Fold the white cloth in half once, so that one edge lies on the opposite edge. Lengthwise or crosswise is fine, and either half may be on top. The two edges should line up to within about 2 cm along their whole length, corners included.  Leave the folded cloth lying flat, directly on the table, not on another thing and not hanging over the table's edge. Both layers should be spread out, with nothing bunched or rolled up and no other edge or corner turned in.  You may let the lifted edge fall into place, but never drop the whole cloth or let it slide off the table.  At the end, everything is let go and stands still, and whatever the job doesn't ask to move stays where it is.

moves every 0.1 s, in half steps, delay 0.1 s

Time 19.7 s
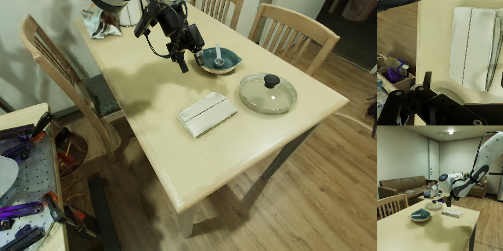C552 R503585365542575449451566557088e395472337

hold
hold
hold
hold
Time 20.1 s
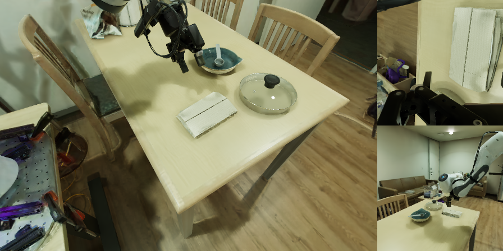C552 R503585365542575449451566557088e395472337

hold
hold
hold
hold
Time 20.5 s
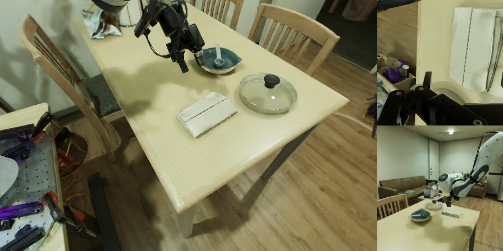C552 R503585365542575449451566557088e395472337

done
